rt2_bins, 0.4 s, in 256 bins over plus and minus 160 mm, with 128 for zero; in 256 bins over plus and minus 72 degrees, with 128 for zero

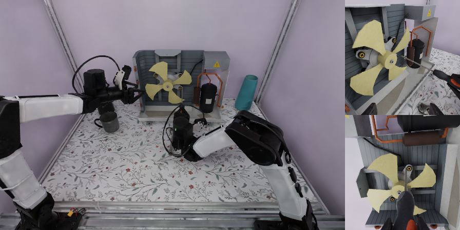R 422 -53 179, 100 -6 3, 3 5 -100, 28. L 455 142 278, 62 -76 -19, -77 -63 0, 60. Camera -176 -38 661, 77 4 -64, 4 -100 -1

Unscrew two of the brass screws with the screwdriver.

0 135 128 128 128 128 128 255 128 128 128 128 128 128 90
